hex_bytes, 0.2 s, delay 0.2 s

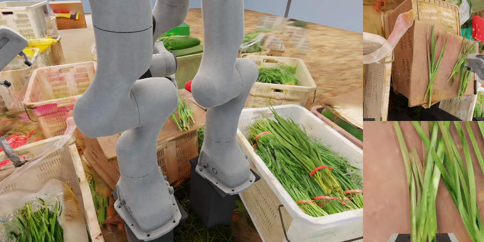R -119 520 980, 0 100 0, 100 0 -3, 20. L -518 259 673, 47 82 33, 67 -57 48, 78. Camera 603, 0 55 84, 100 0 0

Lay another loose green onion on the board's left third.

80D8038CD81C7FD7FDAAE800800800800800800000
